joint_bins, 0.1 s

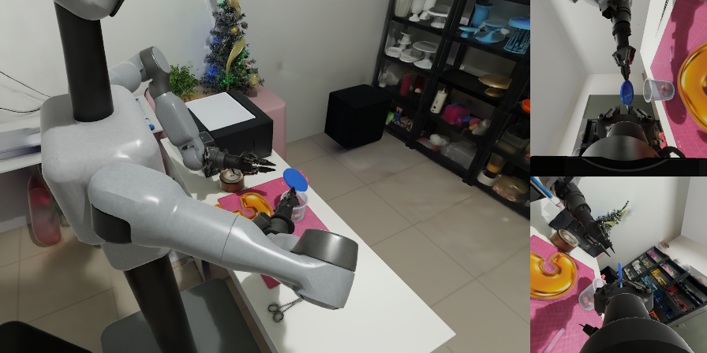R joints 14 45 -104 105 16 2 49, 495 15 173, 68 72 -12, 47 -31 82, 7. L joints -19 -33 113 -103 10 18 -59, 485 135 188, 76 -65 -1, 0 0 -100, 23. Camera 20 -681 926, 36 68 -64, 88 -47 0

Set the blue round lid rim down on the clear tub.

127 131 125 125 119 117 132 0 128 128 128 128 128 128 128 68
